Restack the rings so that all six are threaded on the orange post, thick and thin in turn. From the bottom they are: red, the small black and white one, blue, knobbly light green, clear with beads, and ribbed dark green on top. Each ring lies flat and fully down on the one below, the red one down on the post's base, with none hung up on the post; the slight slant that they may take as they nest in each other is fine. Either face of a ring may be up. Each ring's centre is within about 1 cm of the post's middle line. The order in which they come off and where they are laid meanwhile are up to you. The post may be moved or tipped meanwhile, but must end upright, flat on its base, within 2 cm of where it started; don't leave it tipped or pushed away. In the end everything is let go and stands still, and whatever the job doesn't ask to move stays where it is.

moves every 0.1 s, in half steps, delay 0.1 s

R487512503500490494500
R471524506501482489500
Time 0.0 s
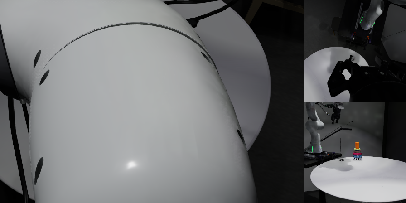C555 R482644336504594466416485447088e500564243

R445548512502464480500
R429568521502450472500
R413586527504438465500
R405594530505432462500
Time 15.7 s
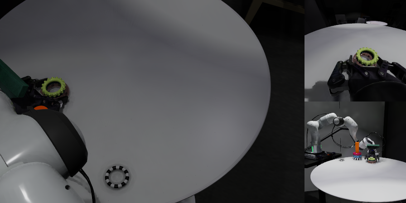C555 R430735424564542564570500429088e448634308

R443476438
R420466411
R405456384
R399448368502506499500
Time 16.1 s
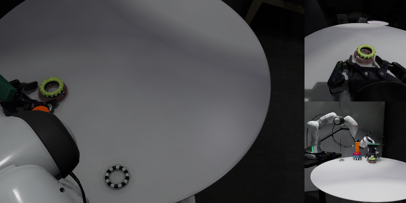C555 R421733418563543565572500431088e445631305

R421448350
R446452339502504499500
R492458332503502497500
R528462325503500497500
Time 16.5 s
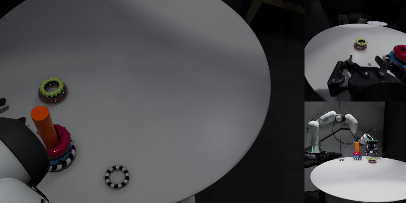C555 R406726398562542566573500431088e439623297

R558464323503500497500
R573464320503498497500
R600468358503498497500
R623474394504496499500
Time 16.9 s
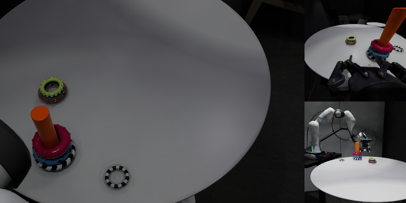C555 R409724374562541567574499433088e439609288

R620482446504496499500
R604490483504494502500
R565494503501496504500
R532496507502496506500
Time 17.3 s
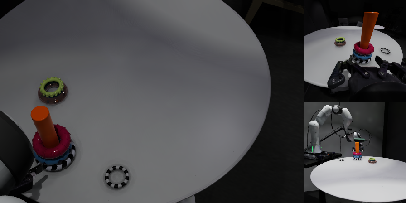C555 R426722364562538569575497434088e443599284

R506494508502498506500
R492496506502496506500
R490496506502496506500
R490498506502498506500
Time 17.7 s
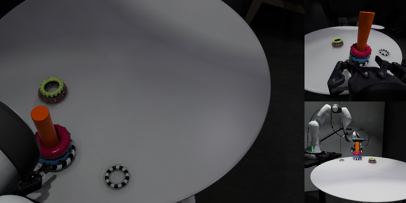C555 R429722364562538569575498434088e445597284

R494498505
R495498504
R498500504
hold
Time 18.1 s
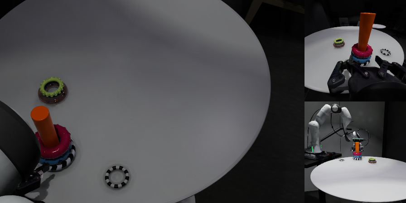C555 R428722365560539570576500435088e445596284

hold
hold
hold
hold
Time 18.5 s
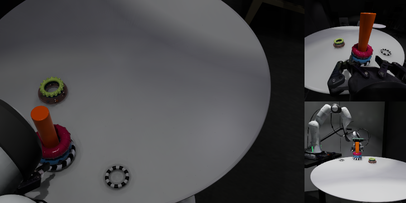C555 R428722365560539570575500434088e446596284

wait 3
R506500508
R513500515
R518500521
R521500524
R519500523
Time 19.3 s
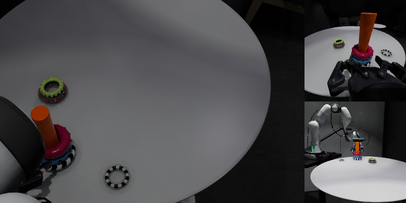C555 R429722367560539570575500434088e446596285

R518500521
R515500518
R513500515
R512500514
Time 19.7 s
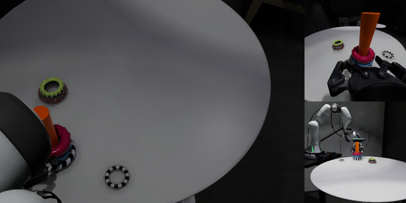C555 R432722370560539569575501434088e447596287

R510500512
R506500508
R505500506
R504500502
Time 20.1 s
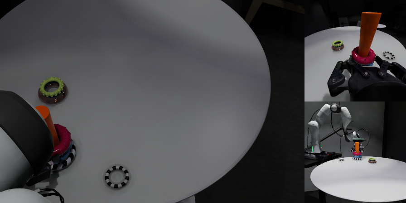C555 R433722371560539569575501434088e448596287

R504500502
R504500502
R504500502
R504500502
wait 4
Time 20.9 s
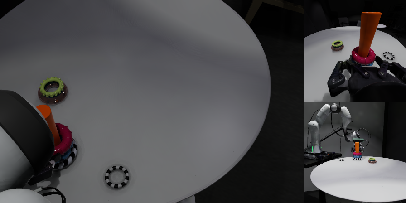C555 R434722372560539569575501434088e448596287

hold
hold
R497496500
R498496501500500500460
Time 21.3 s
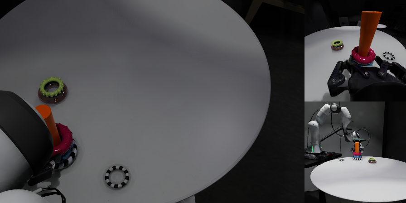C555 R434722371560539570576500435088e448596287

R498496501500500500460
R498496501500500500460
R498496501500500500460
R498498501500500500460
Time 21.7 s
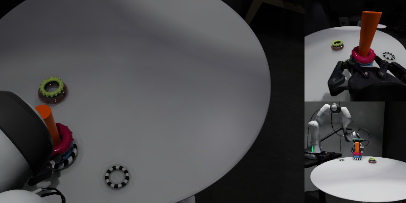C555 R434722371560539570576500435086e448596287

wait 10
R500496500
R500490497
R500478494
R502464490
R504446486
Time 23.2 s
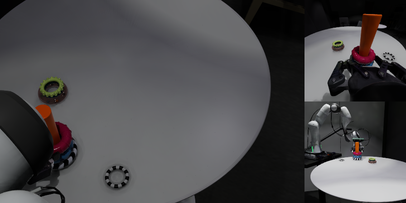C555 R433721372560539570576500435086e448595286

R509430482
R510410478
R512396477
R515384477
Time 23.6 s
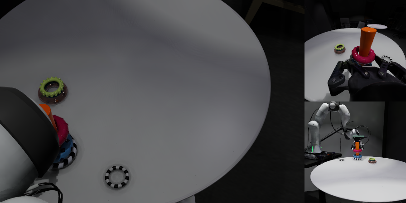C555 R432712372559540571577500436086e452590283

R515378477
R514376480
R514380480
R509396489
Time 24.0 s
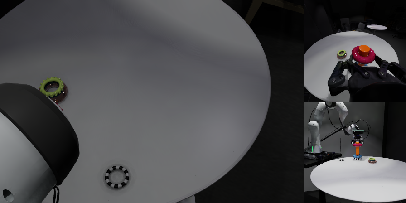C555 R432696371558540571577501436086e459581277

R506414498
R506446498500504497490
R509472495499506496490
R512490493499506496490
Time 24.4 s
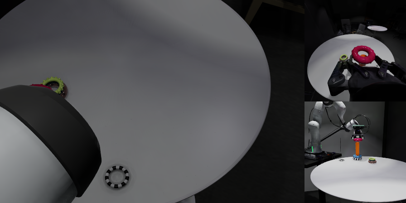C555 R431683372557540571577501437086e464576272

R514498491499506496490
R512498493500506497490
R512498493500506497490
R508498494500506497490
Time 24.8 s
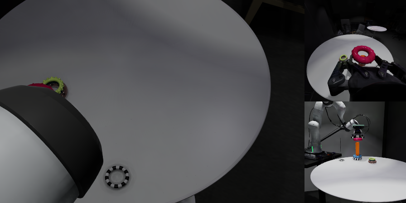C555 R432683372558540571577500436086e465575272

R505500496
hold
hold
hold
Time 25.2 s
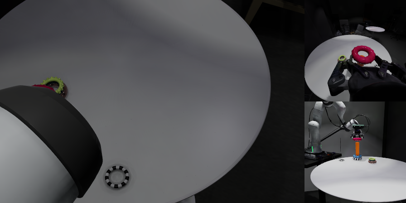C555 R433682371560539569576500435086e465575272

hold
R497502503
R496500501
R496500501
R497500503
R497500503
hold
R479500515
R458498528
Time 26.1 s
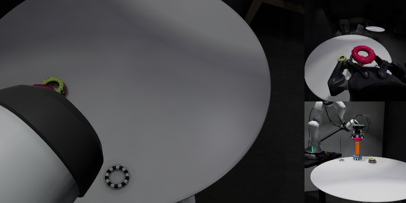C555 R433682371560539569576500435086e464576272

R425498550500502500490
R398498568502504499490
R381524579502506499490
R372548584502508499490
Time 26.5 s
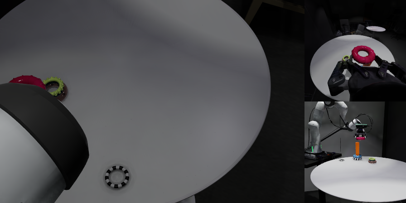C555 R424681377560540569575500434086e460580276

R389594573500508497490
R407628560502508496490
R432654544502508496490
R449662533503508497490
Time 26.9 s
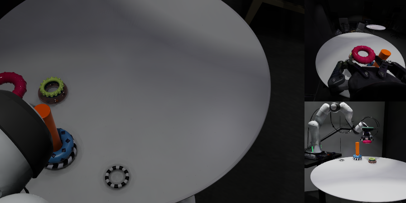C555 R410693387562541567573499432086e448595285

R459660526506508498490
R462652524507508499490
R466628521510506499490
R467608520510504499490
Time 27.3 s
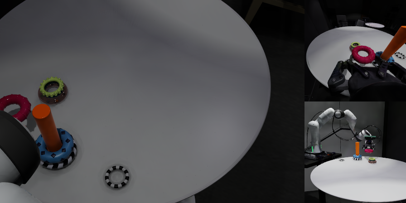C555 R406718389565542564571496430086e439614292

R472578516511502501490
R475556513511502501490
R479538510511502501490
R482530507508500501490
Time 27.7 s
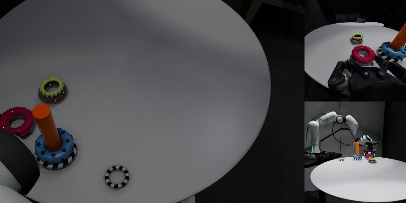C555 R404732391566541563570497429086e435628295

R484516506508500501490
R485504504508500501490
R487500503508498501514
R488500502508498501500
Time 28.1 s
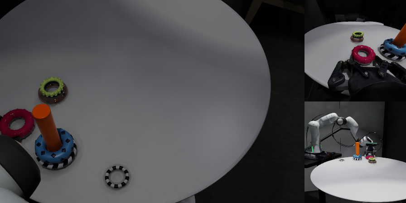C555 R403735392566541562569497428086e434632295

R490500501507498499500
R490498501507498499500
R490498501506498500500
R492498499
